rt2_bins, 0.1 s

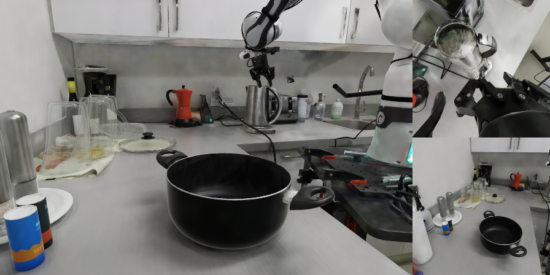R 293 -614 251, -28 -30 -91, -77 64 2, 57. Camera 427 687 282, 13 -96 -23, -99 -13 0

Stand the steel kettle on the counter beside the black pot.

0 123 126 125 129 131 129 89
